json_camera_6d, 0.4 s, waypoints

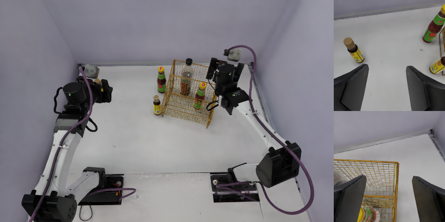R 245 -180 856, 23 -70 67, 97 22 -10, 68. L -267 -100 813, 18 -68 71, 98 15 -11, 54. Camera 950, 0 -51 -86
{"right": {"position": [0.245, -0.180, 0.856], "rotation": [0.078, -0.676, -0.733, 0.969, 0.224, -0.103], "gripper": 0.068}, "left": {"position": [-0.267, -0.100, 0.813], "rotation": [0.039, -0.722, -0.691, 0.983, 0.153, -0.105], "gripper": 0.054}}

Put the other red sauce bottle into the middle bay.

{"right": {"position": [0.285, -0.192, 0.855], "rotation": [-0.005, -0.733, -0.680, 0.999, 0.031, -0.040], "gripper": 0.068}, "left": {"position": [-0.221, -0.122, 0.854], "rotation": [0.078, -0.688, -0.721, 0.941, 0.291, -0.175], "gripper": 0.054}}
